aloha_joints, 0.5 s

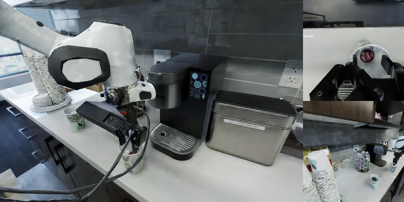R joints 3 -9 -36 -135 -7 129 -30, 404 -276 122, 0 -1 -100, 0 100 -1, 53. Camera 172 -549 463, 70 54 -47, 60 -80 -3
[0.047, -0.158, -0.637, -2.351, -0.115, 2.243, -0.527, 0.60]

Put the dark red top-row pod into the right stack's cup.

[0.041, -0.273, -0.597, -2.209, -0.159, 1.996, -0.487, 1.00]
